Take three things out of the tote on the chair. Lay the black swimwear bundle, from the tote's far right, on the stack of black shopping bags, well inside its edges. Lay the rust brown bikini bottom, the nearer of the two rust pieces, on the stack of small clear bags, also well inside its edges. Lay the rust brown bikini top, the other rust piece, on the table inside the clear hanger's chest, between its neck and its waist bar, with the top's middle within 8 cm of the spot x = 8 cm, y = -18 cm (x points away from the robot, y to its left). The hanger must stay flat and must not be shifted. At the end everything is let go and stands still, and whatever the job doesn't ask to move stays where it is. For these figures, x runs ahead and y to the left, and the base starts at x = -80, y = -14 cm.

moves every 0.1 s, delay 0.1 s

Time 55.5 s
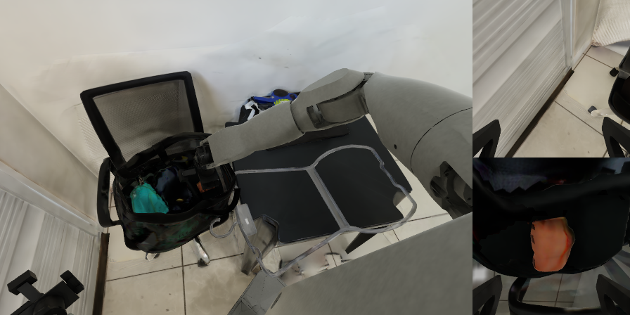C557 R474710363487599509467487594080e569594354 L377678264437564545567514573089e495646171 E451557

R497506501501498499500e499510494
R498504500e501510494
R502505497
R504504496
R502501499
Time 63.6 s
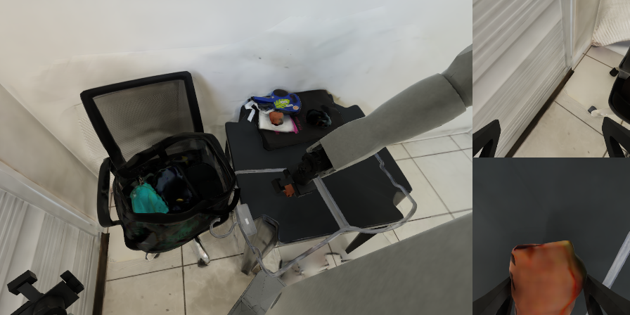C557 R554696342487599509463487592058e635563343 L376684260437564544566514574089e496651168 E451557

R500513499
R499511498
R499509499
R500509501501501500490
R500508500
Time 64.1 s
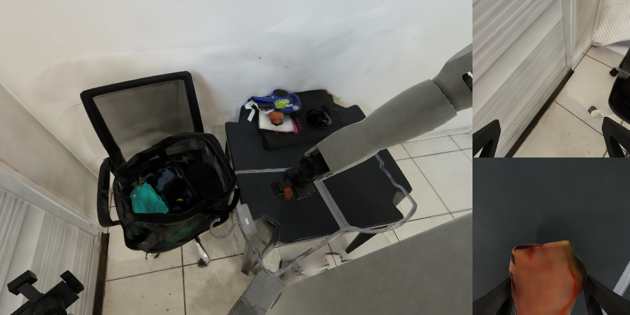C557 R554701342487599509463487592058e633566344 L376684260437564544566514574089e496651168 E451557

R500508499
R500508499
R500507500
R500504500500501500526e502506497
R499501500500501500526e503504497
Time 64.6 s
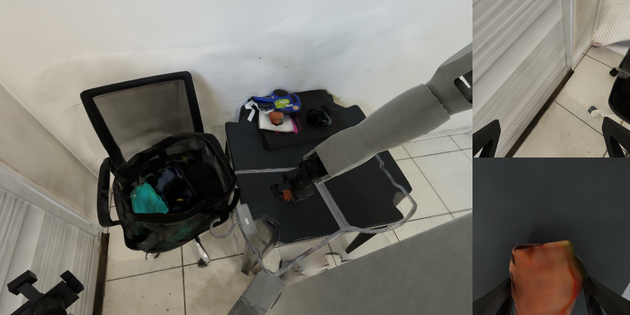C557 R554705342487599509463487592058e632568344 L376684260437564544566514574089e496651168 E451557

R503501498500500499524
R507504495499500498505
R507503495
R502500499
hold
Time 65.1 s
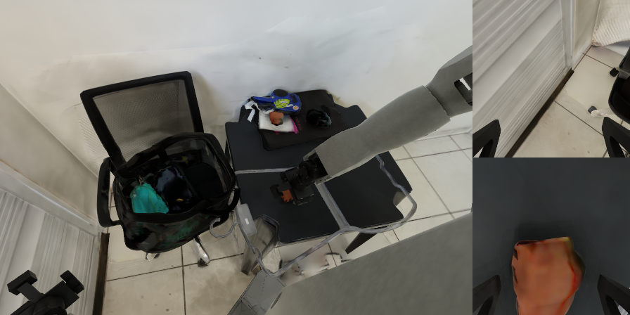C557 R554705341487599509463487592082e632569343 L376684260437564544566514574089e496651168 E451557

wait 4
R500485500
R500471500
R501456501501500501500
R505448508
R510444507503501503500
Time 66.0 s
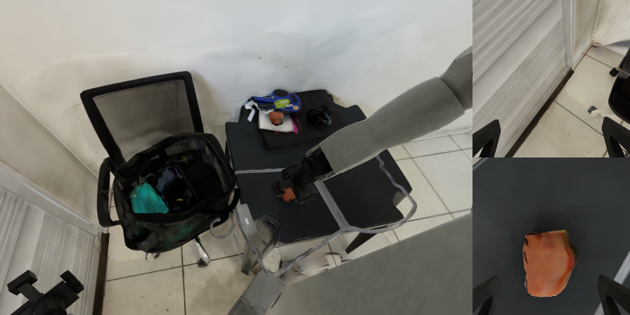C557 R554694340487599509463487592082e636562342 L376684260437564544566514574089e496651168 E451557

R513443506504501505500
R515446507504500505500
R516449507504500504500
R514458506504501504500
R511464505504501504500
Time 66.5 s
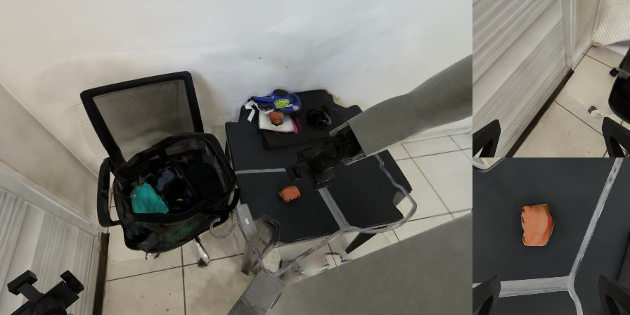C557 R560670342481597514465480591082e646541335 L376684260437564544566514574089e496651168 E451557

R506480504503500502500
R502491502
R498499500
R498499500
R498499501
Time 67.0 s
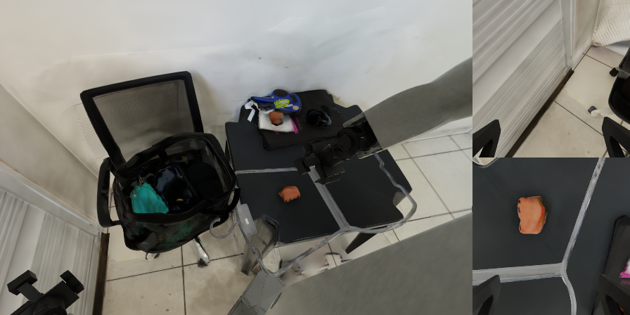C557 R564658346479596517466477591082e650527333 L377678264437564545567514573089e495646171 E451557

R498499501
hold
hold
hold
hold
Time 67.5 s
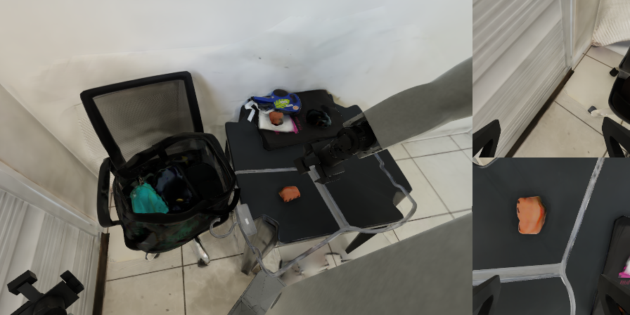C557 R563657346479596517466477591082e650527333 L377678264437564545567514573089e495646171 E451557

hold
hold
hold
hold
hold
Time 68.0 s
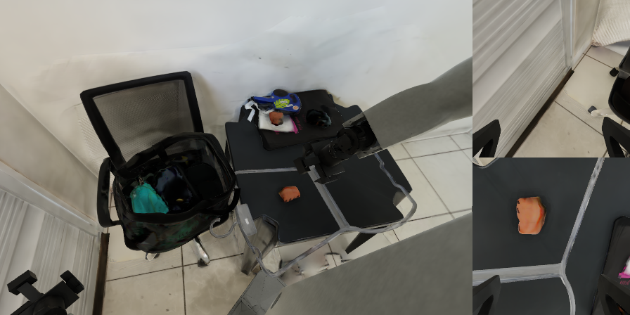C557 R563657346479596517466477591082e650527333 L377678264437564545567514573089e495646171 E451557

done
